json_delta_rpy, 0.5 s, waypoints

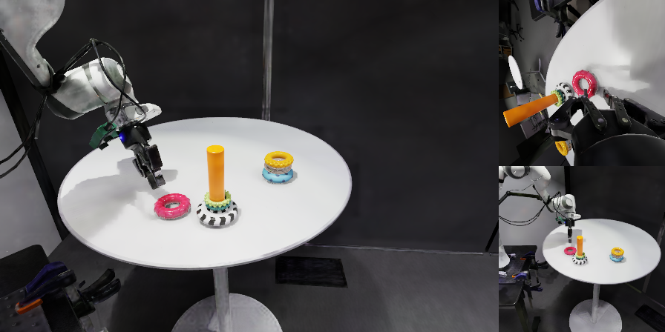R 475 173 54, 0 -59 -81, -2 81 -59, 40. Camera 184 -486 482, 61 63 -48, 72 -69 0

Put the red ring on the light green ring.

{"arm": {"position": {"x": 0.6, "y": -13.3, "z": -16.4}, "rotation": {"roll": 0.1, "pitch": -0.1, "yaw": 0.0}, "grip": 0.48}}
